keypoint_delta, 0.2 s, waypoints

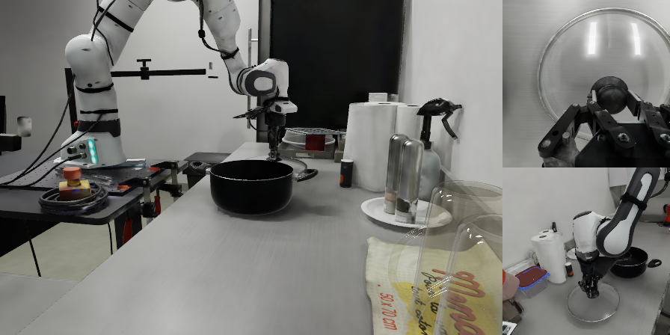R 85 311 1418, -1 100 4, 19 -4 98, 47. Camera 388, 0 24 97, 100 0 0

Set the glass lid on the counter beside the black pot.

R509515504509498530495503451
